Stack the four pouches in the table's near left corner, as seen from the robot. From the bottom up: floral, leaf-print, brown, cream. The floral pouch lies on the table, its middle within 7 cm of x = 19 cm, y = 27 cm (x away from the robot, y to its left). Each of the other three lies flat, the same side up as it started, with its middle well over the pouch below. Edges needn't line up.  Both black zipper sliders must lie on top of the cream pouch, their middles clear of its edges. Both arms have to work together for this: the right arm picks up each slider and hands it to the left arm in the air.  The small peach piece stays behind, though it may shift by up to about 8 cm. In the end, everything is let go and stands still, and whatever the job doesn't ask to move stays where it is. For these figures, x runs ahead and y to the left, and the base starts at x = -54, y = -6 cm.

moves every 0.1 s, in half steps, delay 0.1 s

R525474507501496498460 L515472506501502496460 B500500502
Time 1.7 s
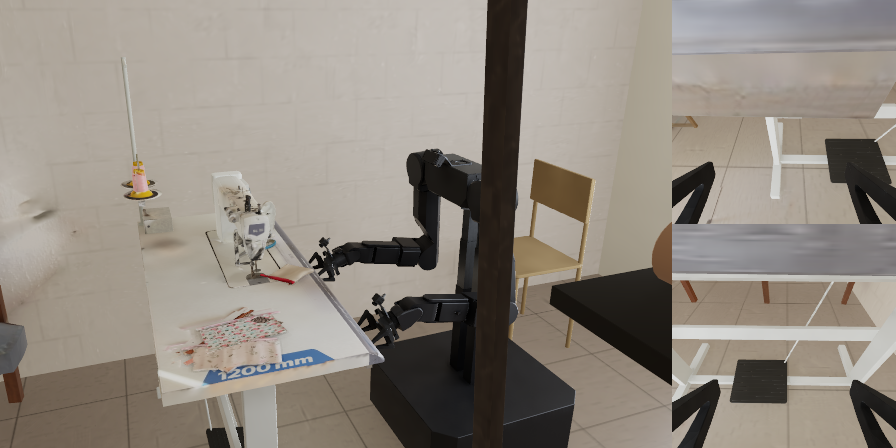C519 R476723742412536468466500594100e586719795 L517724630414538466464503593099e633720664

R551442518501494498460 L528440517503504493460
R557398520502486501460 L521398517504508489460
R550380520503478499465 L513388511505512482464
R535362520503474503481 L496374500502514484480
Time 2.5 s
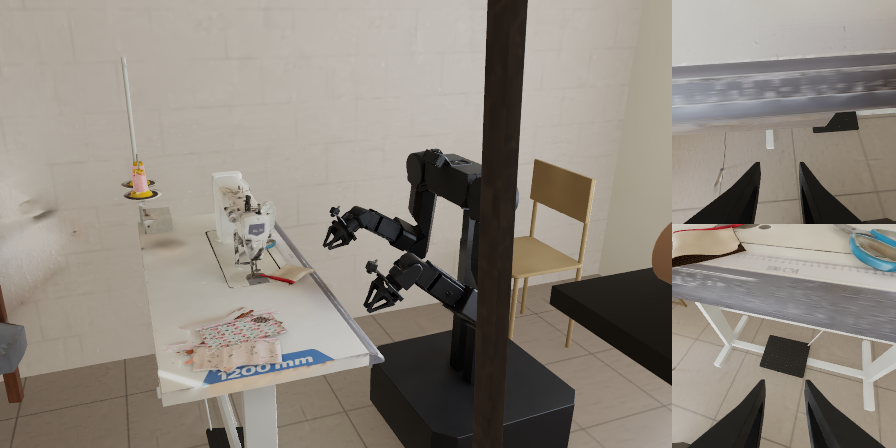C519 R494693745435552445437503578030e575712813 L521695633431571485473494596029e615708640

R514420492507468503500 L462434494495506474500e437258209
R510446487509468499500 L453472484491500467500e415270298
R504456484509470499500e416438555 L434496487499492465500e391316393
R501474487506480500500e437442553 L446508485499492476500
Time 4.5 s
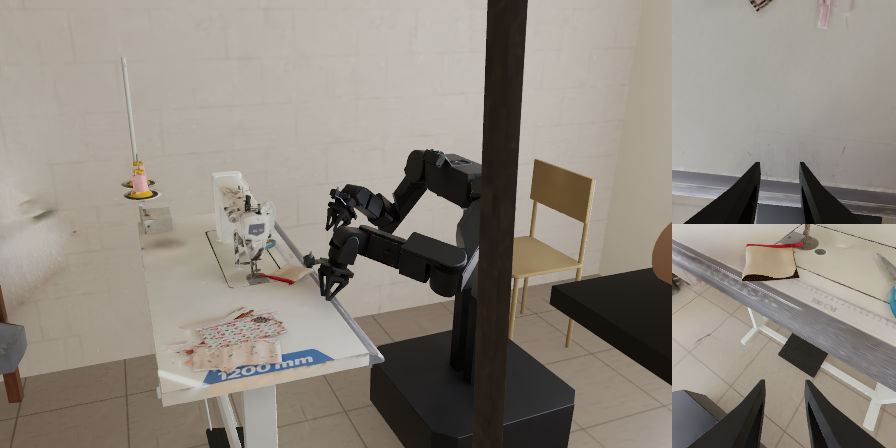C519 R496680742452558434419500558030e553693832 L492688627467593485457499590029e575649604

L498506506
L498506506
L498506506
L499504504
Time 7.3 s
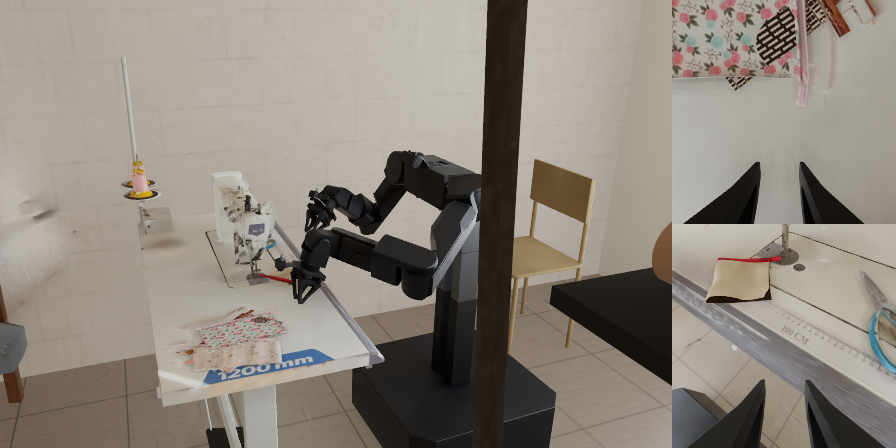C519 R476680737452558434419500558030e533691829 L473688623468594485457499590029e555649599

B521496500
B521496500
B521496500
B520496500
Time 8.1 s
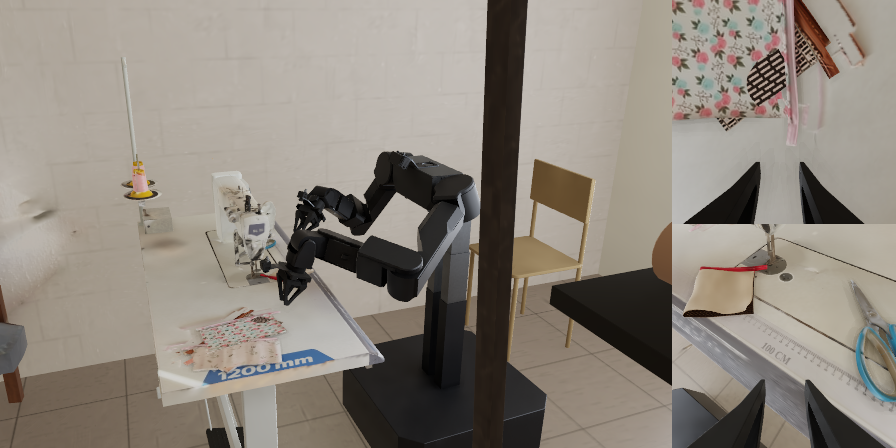C519 R466680735452558434419500558030e523691827 L462688621468594485457499590029e544649597

B515497499
B510497500
B506498500
hold
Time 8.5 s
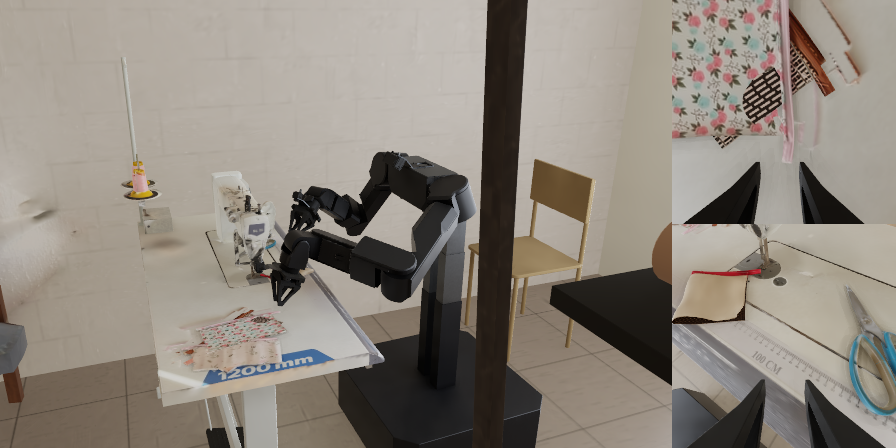C519 R463680734452558434419500558030e519691826 L459688621468594485457499590029e541649597

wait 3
L497506501
L495512502
L492516503e488484504
L490518509e485478505
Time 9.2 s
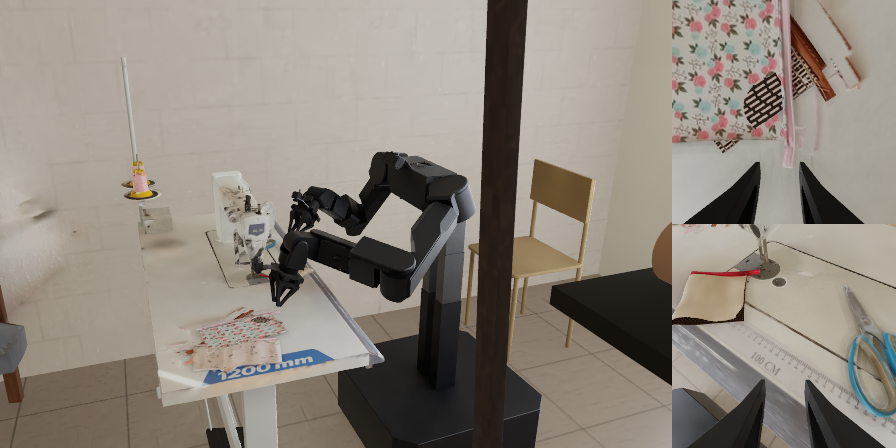C519 R463680734452558434419500558030e519691826 L458690621468594487457498590029e540648597

L491510501494502498500
L487506499
L490508503
L496514505e490484503
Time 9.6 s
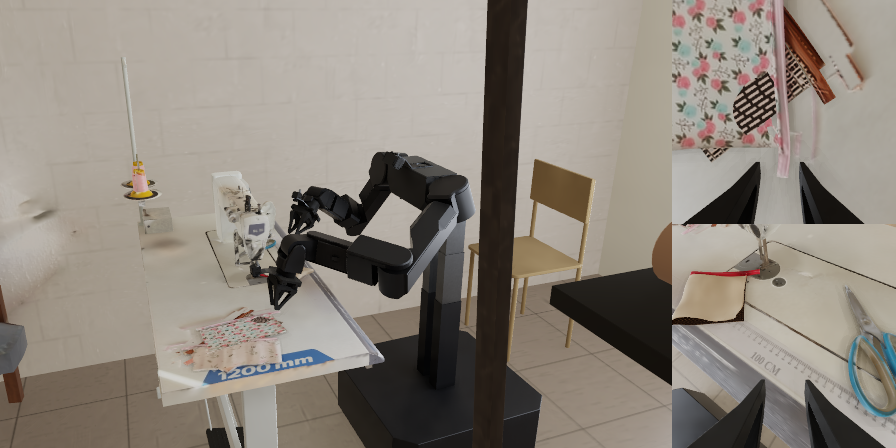C519 R463680734452558434419500558030e519691826 L457692621469594485457500590029e538646597

L499518504e493482502
L500512496
L497510497
L499514497
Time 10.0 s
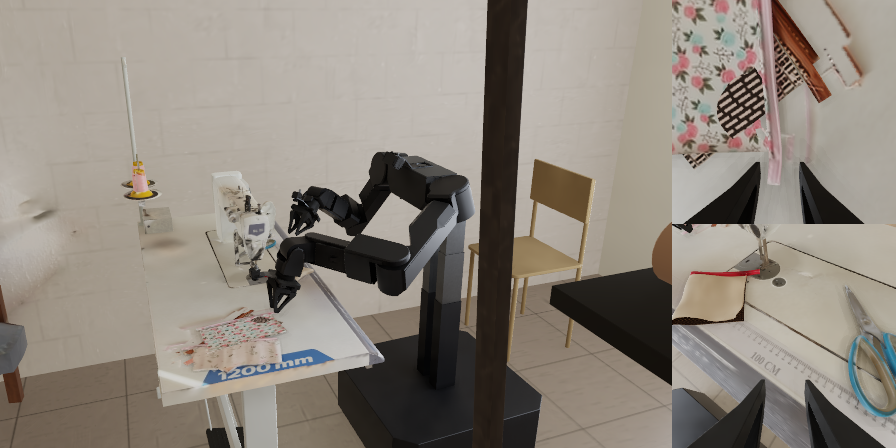C519 R463680734452558434419500558030e519691826 L456695622469594486458500591029e537644598

L501518498
L504524500e499502502
L504528500e499502502
L500500500500500500500
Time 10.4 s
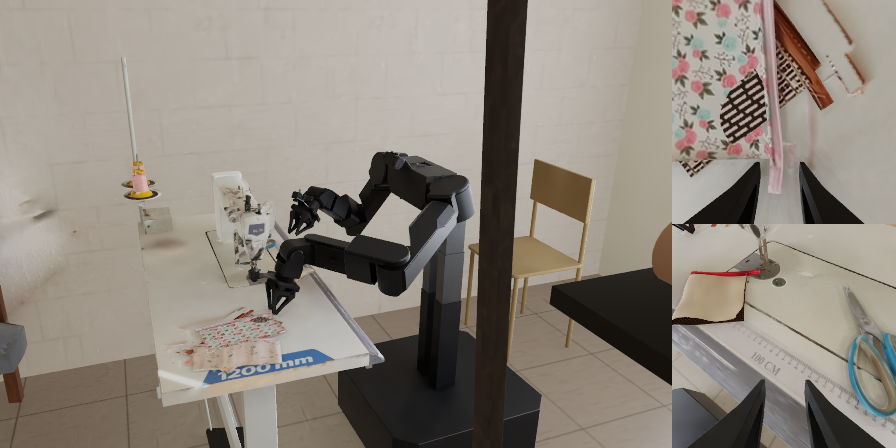C519 R463680734452558434419500558030e519691826 L455695622467593486458499591029e537644598

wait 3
L500504500
L500506500
L502506501500500500470
L503506499500500500470
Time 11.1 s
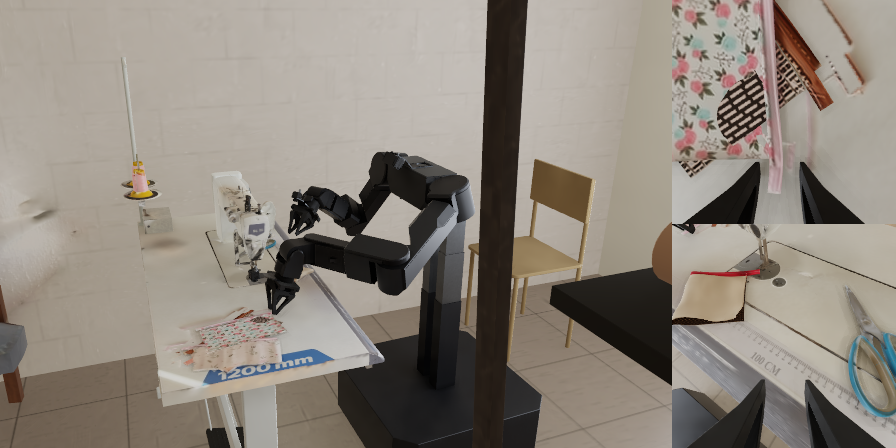C519 R463680734452558434419500558030e519691826 L455695622467593486457499590023e537644598

L502506501501500498484
L501506503501500498490
L502506501500500500492
L501506498500500500492
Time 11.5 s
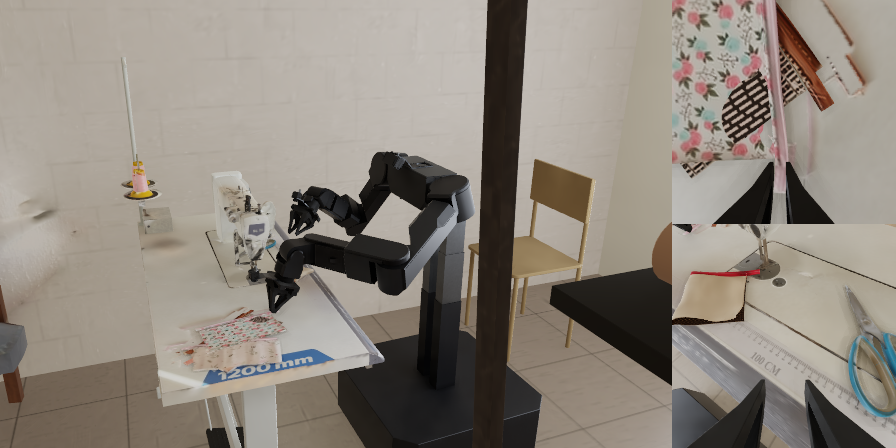C519 R463680734452558434419500558030e519691826 L455695622467593485458499591009e537643598

L502504501500500500492
L502478501
L500450500
L497454501
L494466500
L500490504
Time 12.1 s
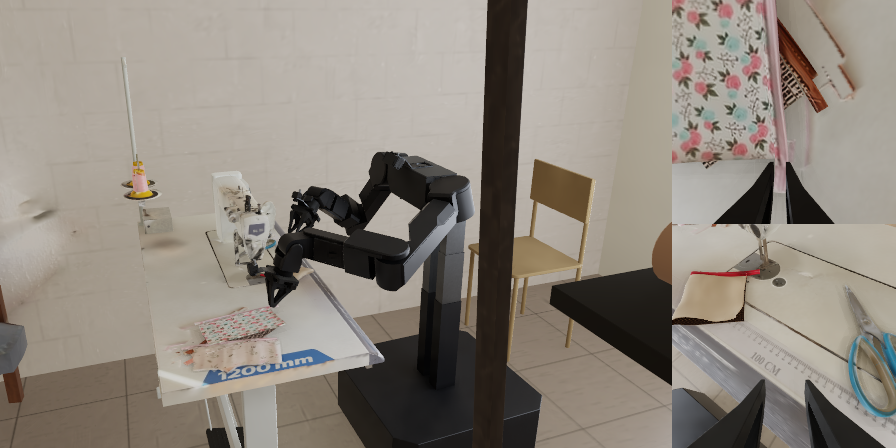C519 R463680734452558434419500558030e519691826 L455690621468593485457499590009e537640598

L502494505
L502494505
L502494505
L503496503
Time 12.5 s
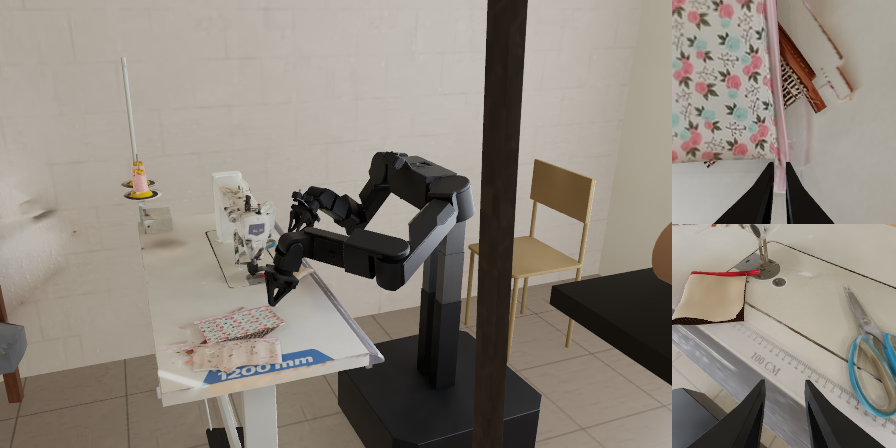C519 R463680734452558434419500558030e519691826 L455690621467593485457499590009e537640598

L501496503
hold
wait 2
L528496494500508500492
L558496488500514500492
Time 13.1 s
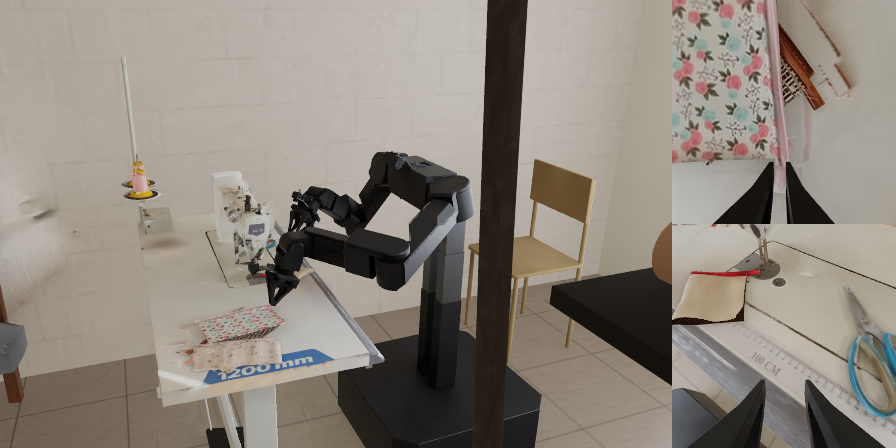C519 R463680734452558434419500558030e519691826 L456690622467593486458499591009e538640597

L578500481500514500492
L553506490501510498492
L551508501501512496492
L559504502501516498492e554488476
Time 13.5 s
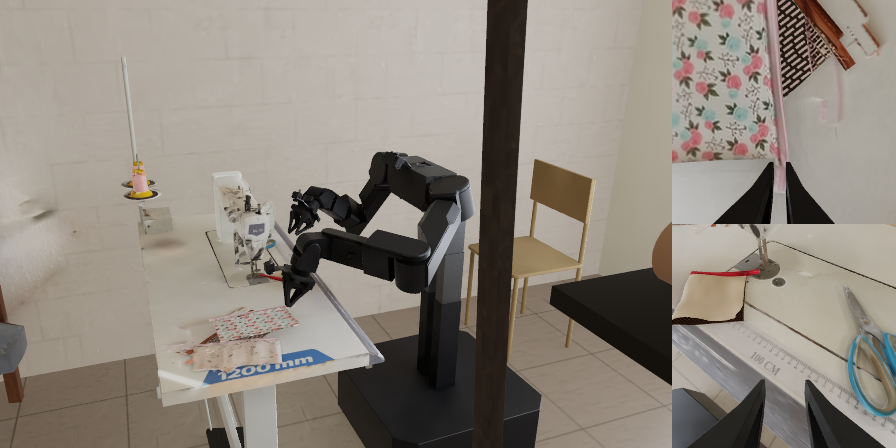C519 R463680734452558434419500558030e519691826 L467688618466593487465500594009e550638590

L578504492501516498492e576484470
L556506483498508499492
L550502494500510500492
L558504501500516500492
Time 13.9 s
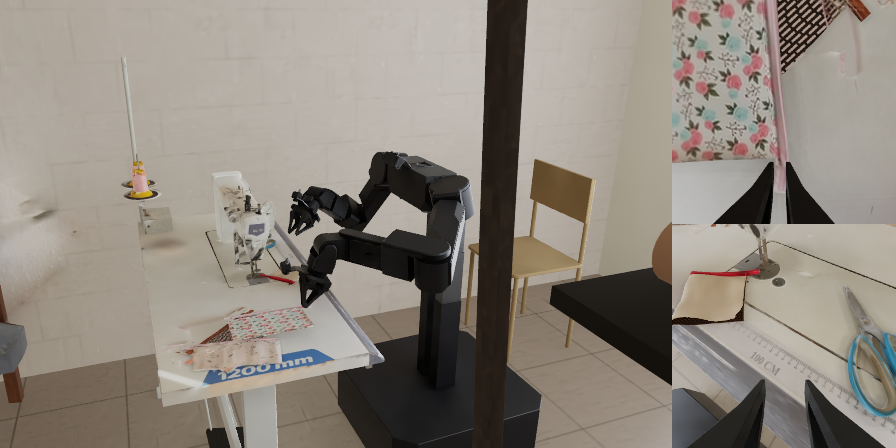C519 R463680734452558434419500558030e519691826 L479688615466593490473500596009e562636586

L579508490501516498492
L556508488501508498492
L550504492500508500492
L556500498502516501492
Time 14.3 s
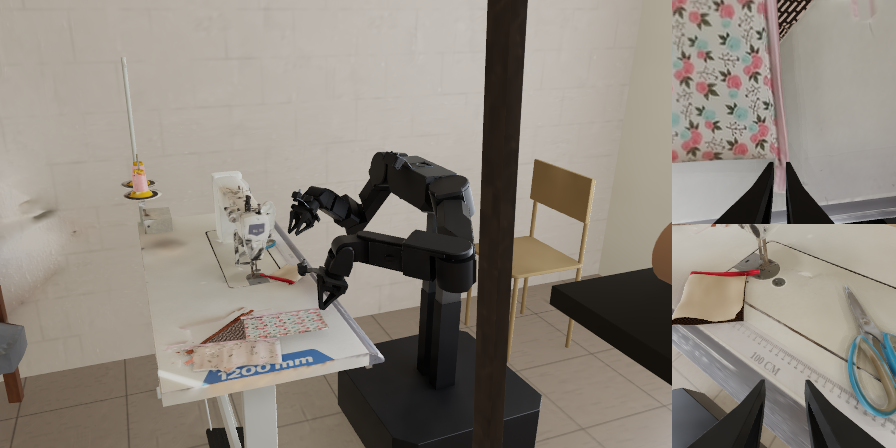C519 R463680734452558434419500558030e519691826 L491688614465593493483501599009e576633583

L579504490501516498492
L555504481
L550504492500508500492
L556504498502516501492
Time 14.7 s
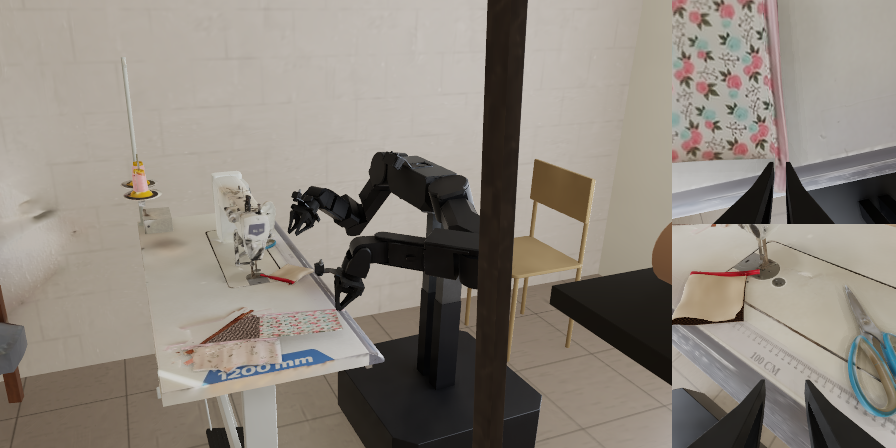C519 R463680734452558434419500558030e519691826 L502688612464593496492501600009e590630582

L580506486501514498492
L554506482
L543510493501506498492
L538512502503512499492
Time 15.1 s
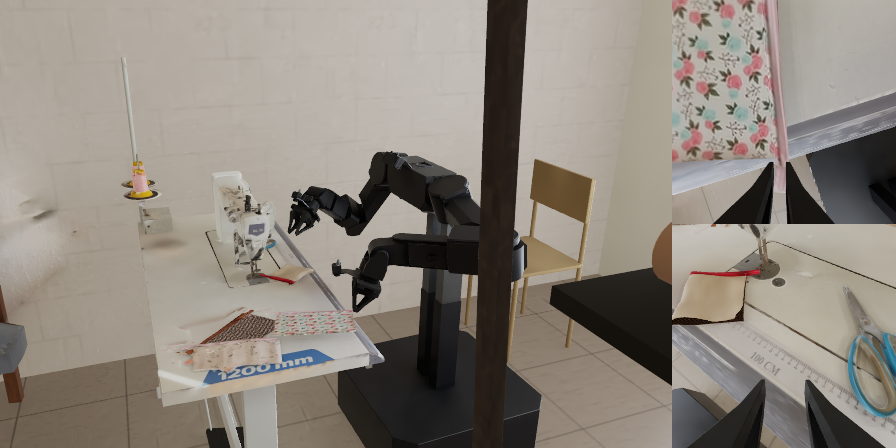C519 R463680734452558434419500558030e519691826 L513688609464593499500501600009e602627583

L550514494501508496492
L543514484
L532514495501504498492
L521520502
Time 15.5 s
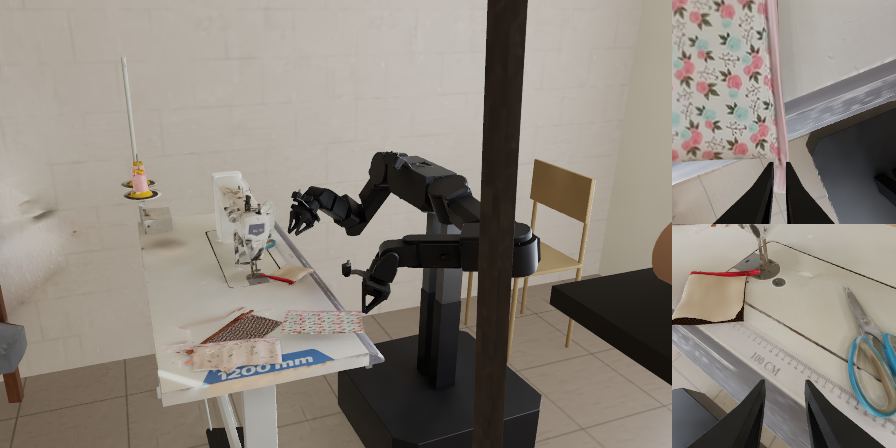C519 R463680734452558434419500558030e519691826 L520689608464593501505501600009e609624584

L515524499
L510526502
L511526500
L510524497499502497492
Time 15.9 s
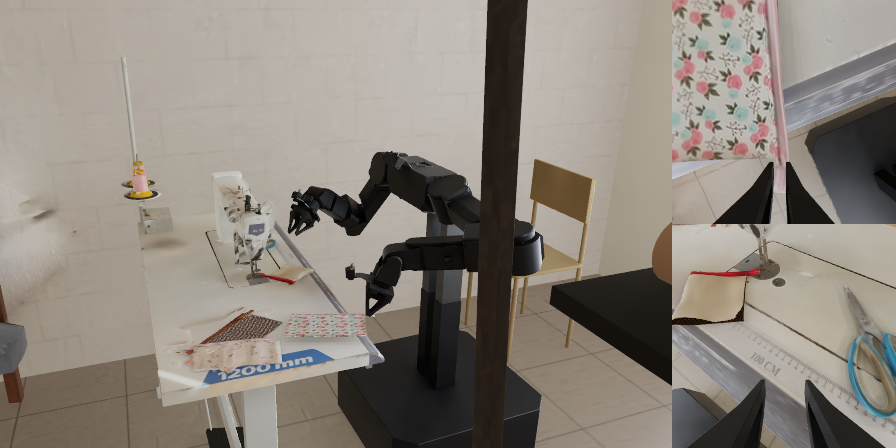C519 R463680734452558434419500558030e519691826 L522691608464593502505500600009e610624585

L510524497
L508520495
L507516494
L505512493
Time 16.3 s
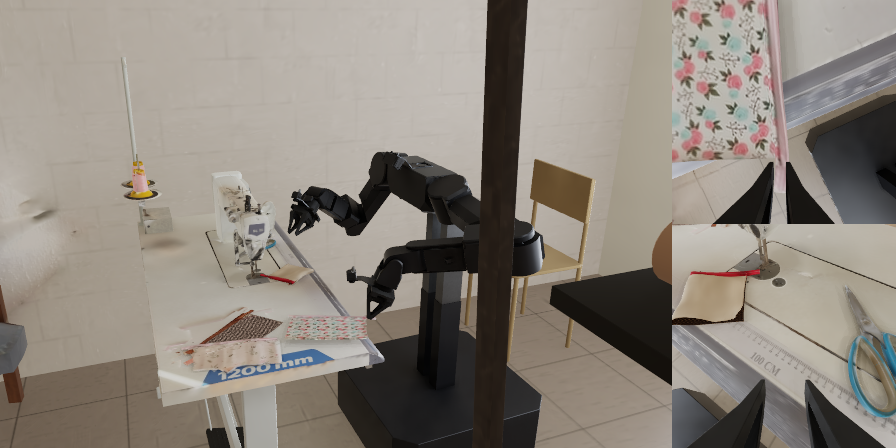C519 R463680734452558434419500558030e519691826 L522693609465594502507500600009e610624585

L505510493501500498522
L505510493501500498522
L503508493499498497518
L500506494
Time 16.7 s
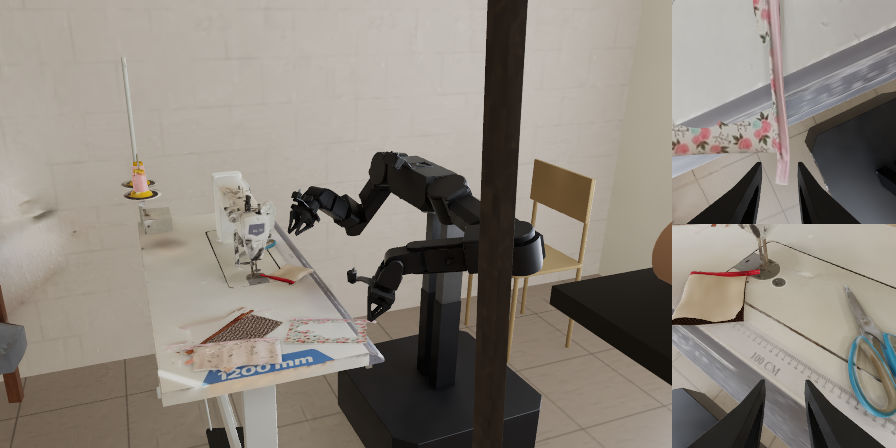C519 R463680734452558434419500558030e519691826 L523694609465594503508500600028e610624585

L500504496
hold
hold
hold
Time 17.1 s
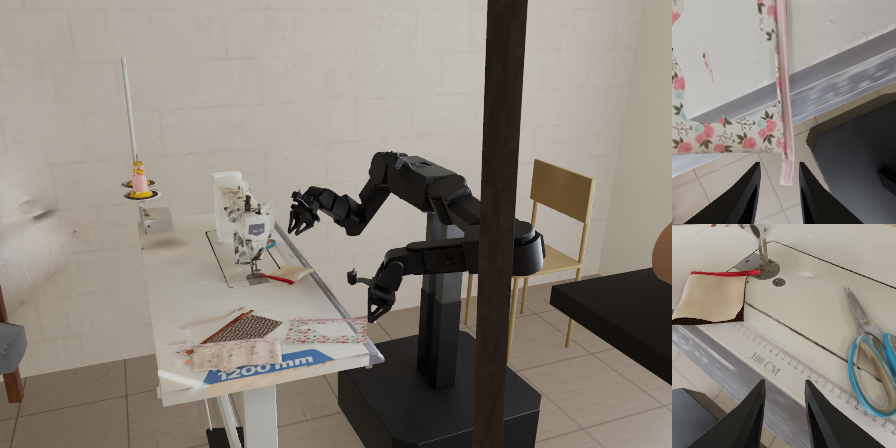C519 R463680734452558434419500558030e519691826 L523694608465594502507500600029e610624585

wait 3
L496476499
L494450498500498500500
L458446486500496506471
L430454475498496510471
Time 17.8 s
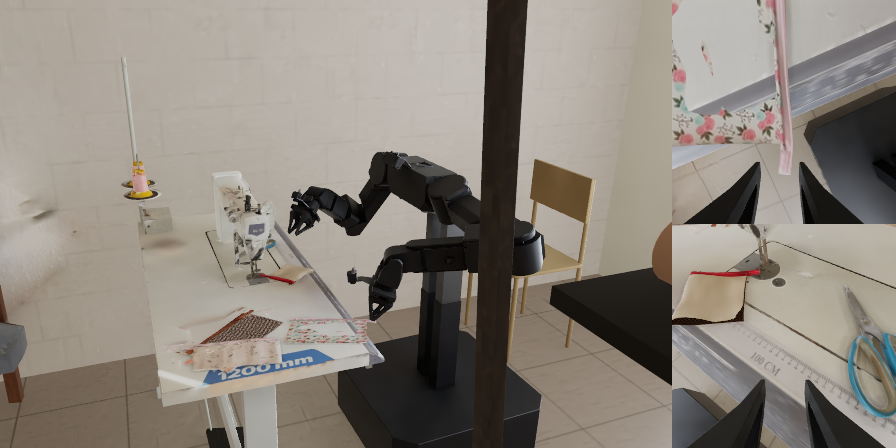C519 R463680734452558434419500558030e519691826 L523690607467595502506500600016e609625584

L437478480500496504484
L431484479500496504500
L428484474499494504500
L418484468498494506500
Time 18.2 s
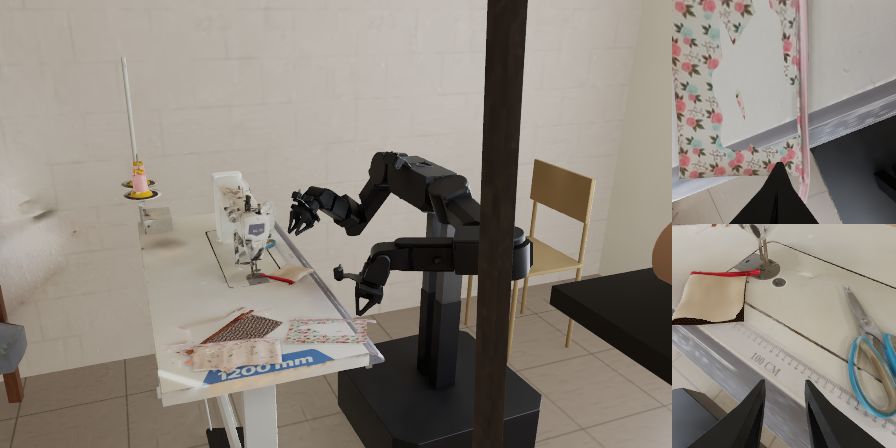C519 R463680734452558434419500558030e519691826 L512689603468595501502500600000e601627583

L415484469500494506500
L419486464498492506500
L417484465498494506500
L418482468500494506500e438524499
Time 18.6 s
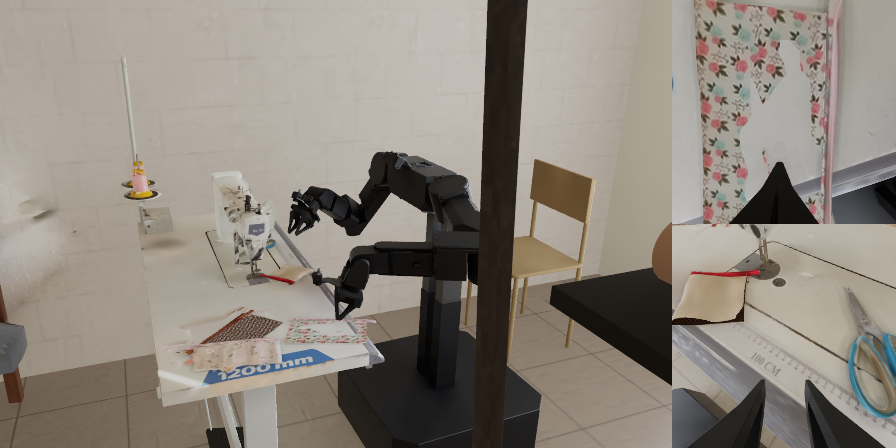C519 R463680734452558434419500558030e519691826 L498689598468595500499500600000e589631582

L417482465500492506500e437524501
L421488467500492504500
L426498469500494500500
L422492468499494502500
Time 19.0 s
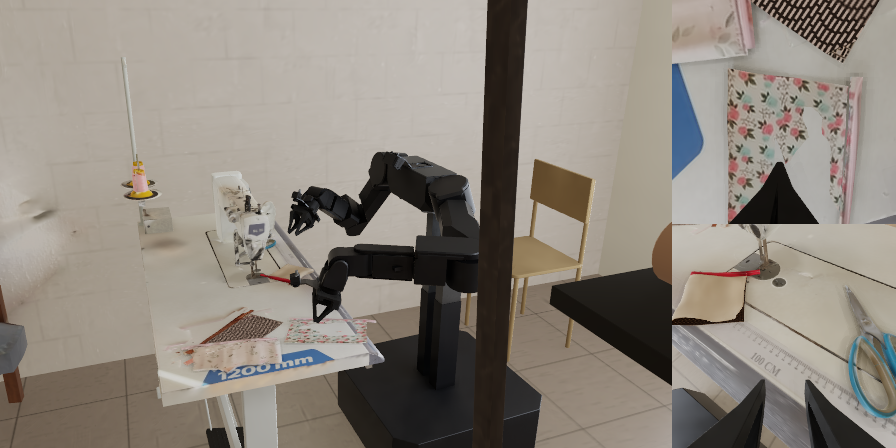C519 R462680734452558434419500558030e519691826 L485688593466594499496499600000e578634582

L421486465499492504500
L423492466499492502500
L425494466499492502500
L429494468499492502500
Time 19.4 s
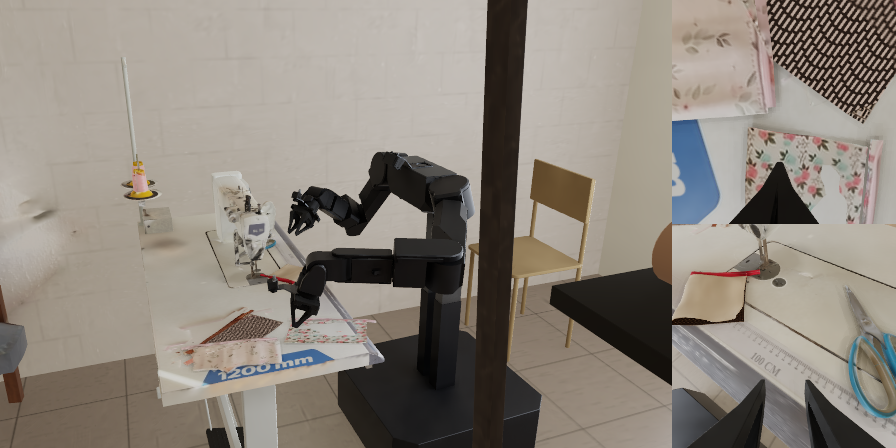C519 R462680734452558434419500558030e519691826 L470689587467594498492499600000e565636585

L451490477499494504500
L461490478499494504500
L462492483
L460490482
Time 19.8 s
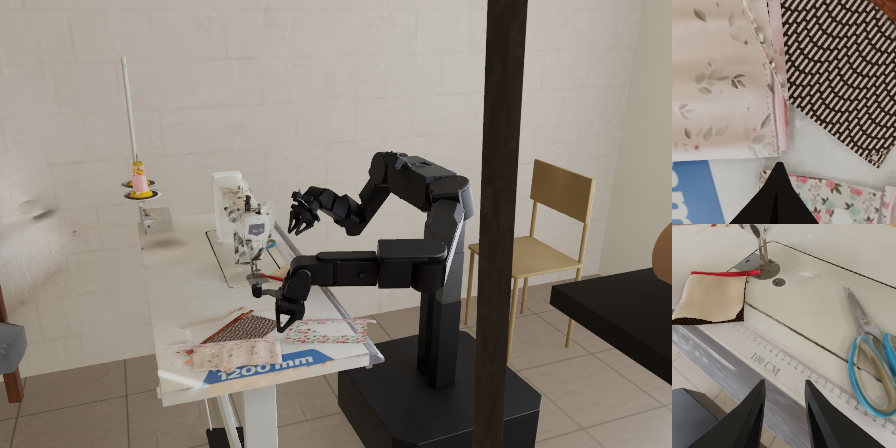C519 R462680734452558434419500558030e519691826 L463690584467594497490499599000e557637587

L463488490
L469488490499498504500
L475486488
L478486491497498501500
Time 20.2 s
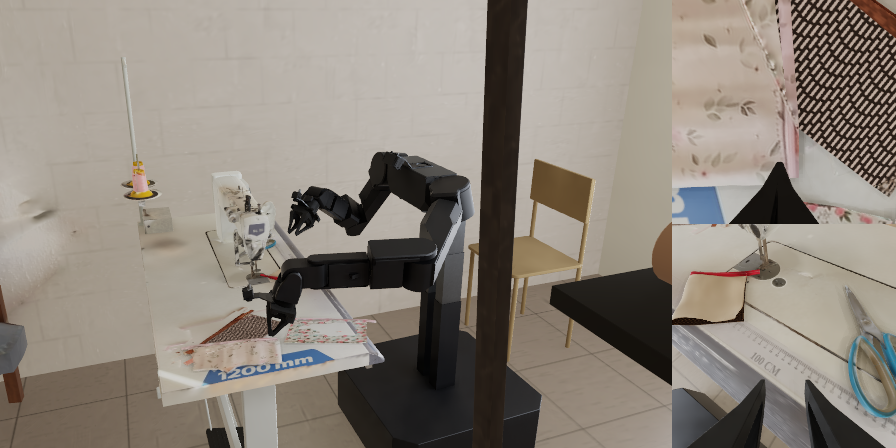C519 R462680734452558434419500558030e519691826 L458691581467594497488499599000e551637589

L476486495
L474486496499498504500
L476486495
L484486496
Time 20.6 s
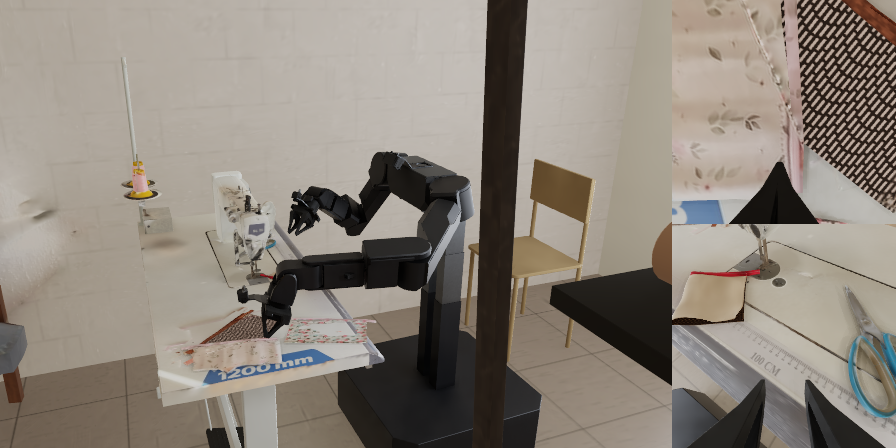C519 R462680734452558434419500558030e519691826 L455692581467594496487499599000e549637590

L488482498
L491482501
L491482501
L491482501
L491482501
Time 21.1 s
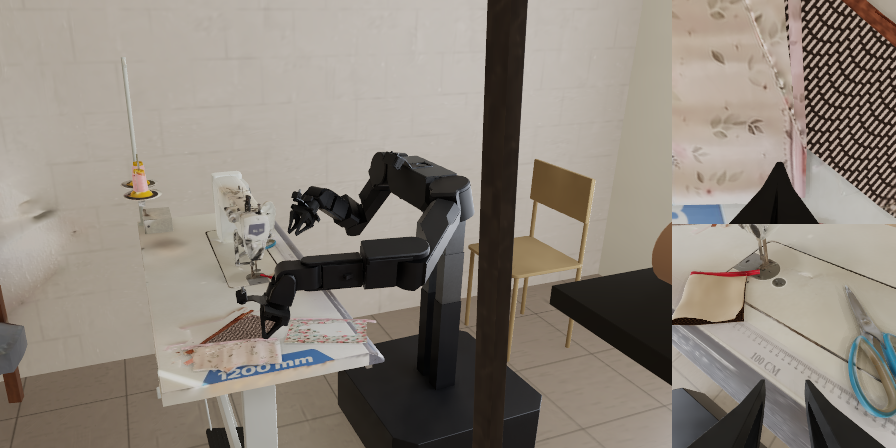C519 R462680734452558434419500558030e519691826 L454692580467594496487499599000e548637591

L492486503
L495494502
L496498505
L497500503
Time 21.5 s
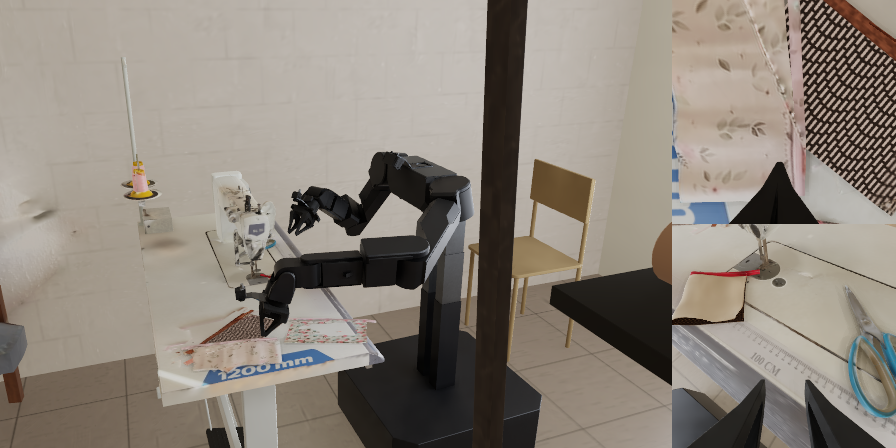C519 R462680734452558434419500558030e519691826 L454690580466594496487500599000e548636591

hold
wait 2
L500514500
L500530500
L502546501
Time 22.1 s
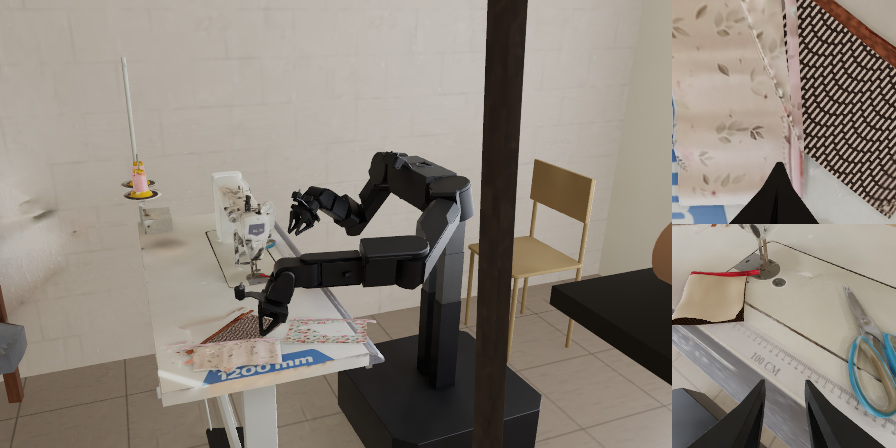C519 R462680734452558434419500558030e519691826 L453690580464593495487500599000e547636591

L507558498
L511550498502498494500
L511532498
L514520480
